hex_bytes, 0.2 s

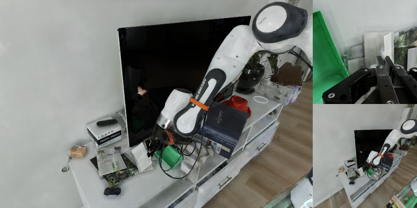R -13 650 596, -38 91 -15, -85 -41 -34, 8. Camera 727, 1 53 85, 100 -2 0

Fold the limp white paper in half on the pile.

804803801800800800FF1
